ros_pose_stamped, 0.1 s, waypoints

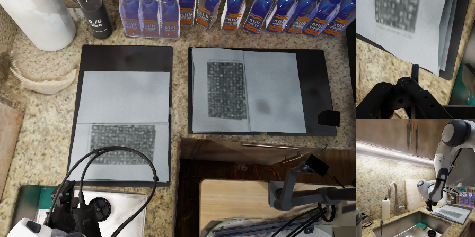R 317 485 79, 65 7 -76, -76 -7 -65, 50. Camera 302 212 850, 28 -2 -96, 0 -100 2
pose: {position: {x: 0.3167, y: 0.4848, z: 0.0793}, orientation: {x: -0.695, y: 0.629, z: -0.230, w: 0.259}}
gripper: {position: 0.0499}

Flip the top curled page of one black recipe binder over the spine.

pose: {position: {x: 0.3289, y: 0.4939, z: 0.0432}, orientation: {x: -0.686, y: 0.618, z: -0.256, w: 0.285}}
gripper: {position: 0.0299}
